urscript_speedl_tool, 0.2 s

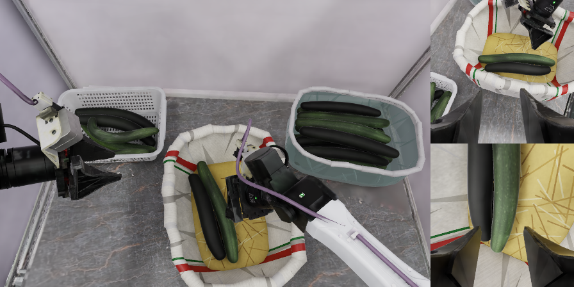R 60 708 213, -45 84 30, 87 35 35, 50. L -178 476 224, 86 36 37, 39 -1 -92, 43. Camera 888, 1 87 49, 100 -1 0

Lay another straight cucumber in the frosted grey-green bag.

speedl(in_tool([-0.009, -0.005, 0.023, -0.06, 0.00, 0.07]), a=5) # right
rq_move(106) # right
speedl(in_tool([0.003, 0.010, 0.002, -0.06, 0.02, 0.06]), a=5) # left
rq_move(128) # left
